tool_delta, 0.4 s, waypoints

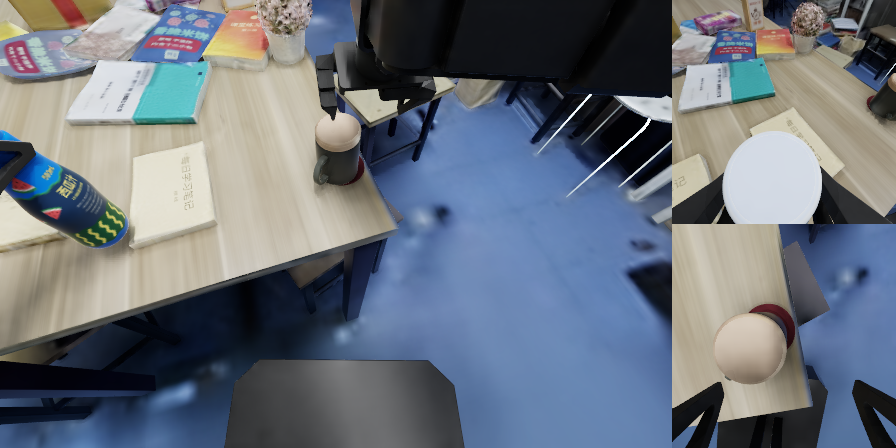R 47 300 367, -5 97 26, 99 2 15, 99. L -358 241 231, 23 47 85, 97 -1 -26, 45. Base. Camera 457, 0 87 49, 100 0 0

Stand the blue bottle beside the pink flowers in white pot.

R500500500500500500501 L586541625493501508485 B500500500
